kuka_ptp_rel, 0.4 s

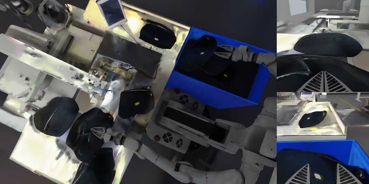R joints -147 -14 62 -128 43 -24 35, 310 -555 63, 90 0 -44, 0 -100 -1, 47. L joints 43 27 26 -59 -42 22 15, 887 355 67, 93 12 -34, 14 -99 1, 0. Camera 617 174 1462, 7 -14 -99, -91 -42 0

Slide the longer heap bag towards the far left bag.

R: PTP_REL {A1 1.57, A2 -1.78, A3 -0.89, A4 -1.53, A5 0.61, A6 -2.72, A7 -2.98}
R: GRIP(48.1)
L: PTP_REL {A1 1.26, A2 0.71, A3 -0.47, A4 -2.30, A5 -0.49, A6 0.71, A7 0.71}
